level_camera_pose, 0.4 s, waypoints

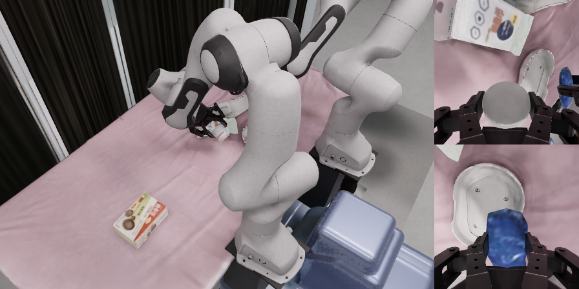R 199 1003 952, 15 94 -31, 80 7 60, 42. L 10 988 907, 61 79 9, 72 -60 35, 51. Camera 1086, 1 76 64, 100 -1 0
R550751488515594469580507560042 L503747477561579509572440535051

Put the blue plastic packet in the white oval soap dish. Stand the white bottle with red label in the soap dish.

R544754476514591460594500534002 L506746478566573518575438478012
